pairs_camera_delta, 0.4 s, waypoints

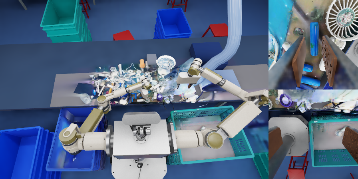R 389 -21 1147, 0 49 87, 100 -3 1, 84. L 81 60 1438, 1 48 88, 37 82 -45, 20. Camera 1338, -1 -47 -88

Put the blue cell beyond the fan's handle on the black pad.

R: rotation rx=-0.1 ry=+0.0 rz=+0.0 | L: position x=+0 y=+12 z=+22 rotation rx=+0.1 ry=+0.2 rz=+0.5
